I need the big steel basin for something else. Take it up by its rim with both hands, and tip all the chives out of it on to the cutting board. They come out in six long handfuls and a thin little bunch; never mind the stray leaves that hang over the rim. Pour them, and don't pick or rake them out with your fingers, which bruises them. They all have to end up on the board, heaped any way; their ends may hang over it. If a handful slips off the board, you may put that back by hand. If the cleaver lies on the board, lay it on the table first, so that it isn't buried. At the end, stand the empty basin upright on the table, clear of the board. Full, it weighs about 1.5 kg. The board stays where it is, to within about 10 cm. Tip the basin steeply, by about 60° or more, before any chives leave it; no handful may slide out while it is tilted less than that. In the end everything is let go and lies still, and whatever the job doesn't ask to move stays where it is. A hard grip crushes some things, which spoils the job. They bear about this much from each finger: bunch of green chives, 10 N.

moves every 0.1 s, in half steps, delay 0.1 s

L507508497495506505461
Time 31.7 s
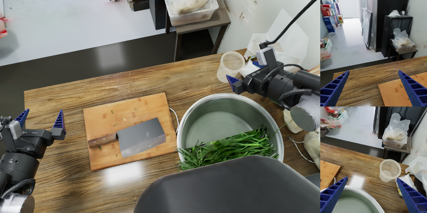C569 R567667351462559571588500547104e619639245 L412666315505527596600498496104e411634182

L515516497490510508461
L524528495483516513475
L532534493478522516494
L535534491475522519500
L537536492475522519500
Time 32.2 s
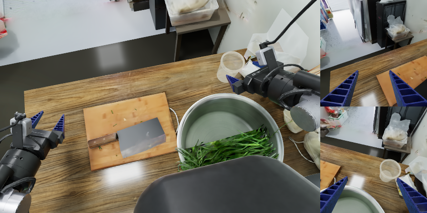C569 R567667351462559571588500547104e619639245 L418672313514541590598507482065e404627186

L536534493478524518500
L535536491476524517500
L533538491475524519500
L534538493475524519500
L532538493475522519500
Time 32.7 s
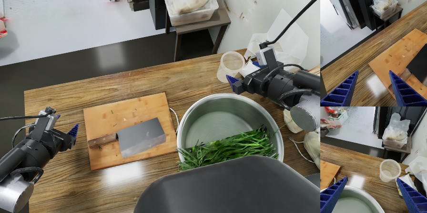C569 R567667351462559571588500547104e619639245 L427682310523563574589517458065e397619198

L532534493475522519500
L534534493476524517500
L532534495478524518500
L532536493478522518500
L534536493476522517500
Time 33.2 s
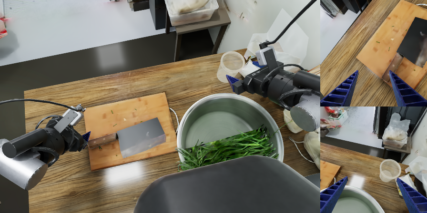C569 R567667351462559571588500547104e619639245 L435692308523582553575519436065e396619214

L534534493475524519500
L534534495475524519500
L534534495476522517500
L532534495476522517500
L532536493476522517500
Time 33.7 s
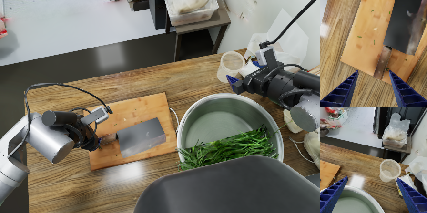C569 R567667351462559571588500547104e619639245 L444702305517595527556514418065e402625231

L530532492478520516500
L517520496487514512500
L511516498490510510500
L511518496488510510500
L515516499490510508500
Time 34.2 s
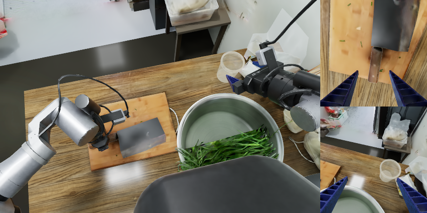C569 R567667351462559571588500547104e619639245 L450708303508599510542506409065e410629244

L511514498492508509500
L507510497492506507500
L507510497493506505500
L507510497493506505500
L509510496493508505500
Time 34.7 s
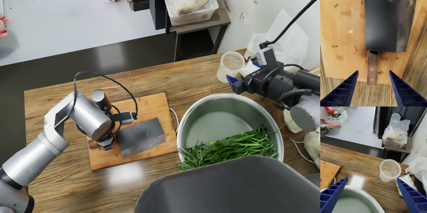C569 R567667351462559571588500547104e619639245 L452711303503600503535502406065e416630250

L507508497495506505500
L504504499
hold
hold
hold
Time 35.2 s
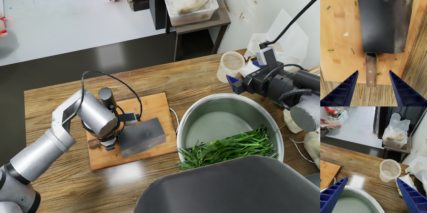C569 R567667351462559571588500547104e619639245 L454712303500600500532500405065e419631253

L499514504
L500524508
L500532508
L499534506
L500528502
L500522500
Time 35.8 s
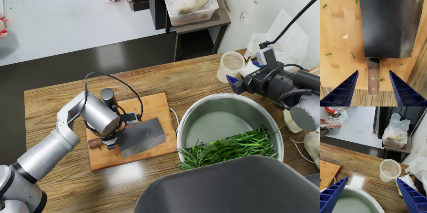C569 R567667351462559571588500547104e619639245 L454719304500600500532500405065e421633253

L500520500
L500518498
L500516500
L500512500
L500512498
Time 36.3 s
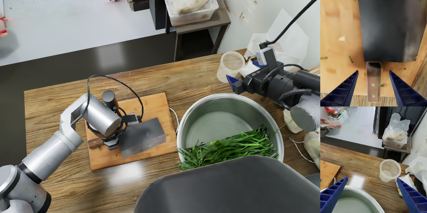C569 R567667351462559571588500547104e619639245 L453723305500600500532500405065e423634253

L500514498
L500512498
L500506500500500500460
L500502500500500500460
L500502500500500500460
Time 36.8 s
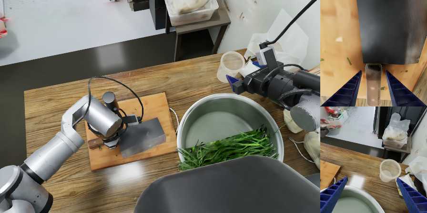C569 R567667351462559571588500547104e619639245 L453725304500600500532500405042e424635253

L500502500500500500467
L500502500500500500470
L500502500500500500470
L500502500500500500470
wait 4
L500478500
L500456500
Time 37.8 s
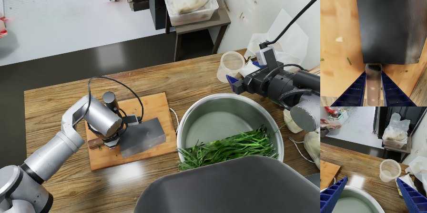C569 R567667351462559571588500547104e619639245 L453725304500600499532499405031e423635253

L503442505
L505442507
L503466505
L501486504
hold
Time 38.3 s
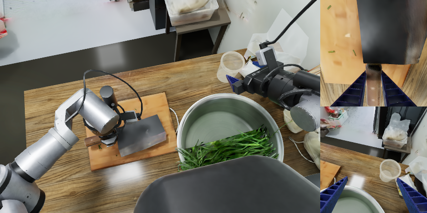C569 R567667351462559571588500547104e619639245 L453714304500600500532500405031e420631254

hold
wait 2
L487498495500492498490
L474500486500484498490
L456500476500472500490
L449500471500466500490
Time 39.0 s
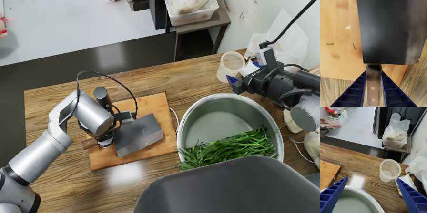C569 R567667351462559571588500547104e619639245 L449714302500600500541500409031e417631251

L442500467500464500490
L444500465500464500490
L444500467500462500490
L444500467500462498490
L442500467500464498490
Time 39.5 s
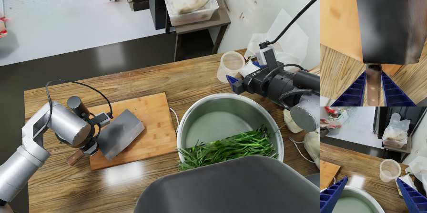C569 R567667351462559571588500547104e619639245 L434714293500600499570500428031e408630240

L442502467500464500490
L442502467500462500490
L442502467500462500490
L440504467502462500490
L442504467502462500490
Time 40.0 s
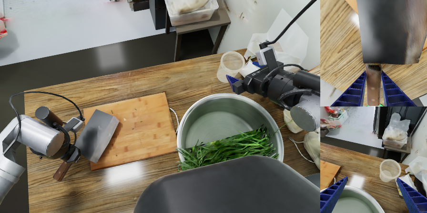C569 R567667351462559571588500547104e619639245 L419714284500600499590500457031e401627228

L440504465500462500490
L439504468500462500490
L438506466500462500490
L440506467500462500490
L447522470500468500490
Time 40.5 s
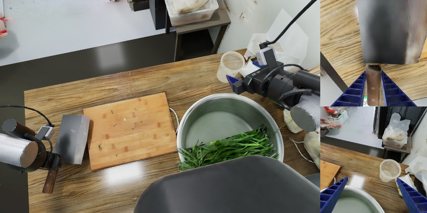C569 R567667351462559571588500547104e619639245 L403716276501600500600499491031e398623219

L459534481500478500490
L480526488500486500490
L493526496
L496530501
L498530498
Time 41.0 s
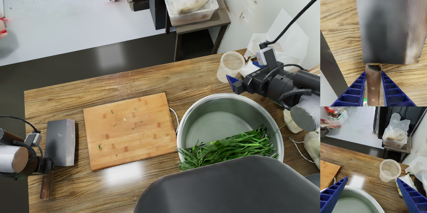C569 R567667351462559571588500547104e619639245 L397722272501600500600499506031e398625216

L498522500
L498518502
L498514502
L498514502
L500516502
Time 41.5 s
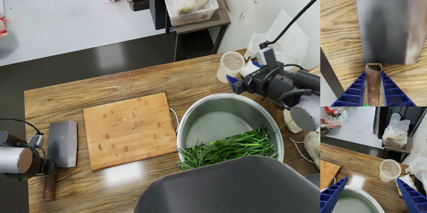C569 R567667351462559571588500547104e619639245 L396727272501600500600499506031e400628217

L500516500
L498512502
L498506502500500500528
L500502500500500500528
L500502498500500500522
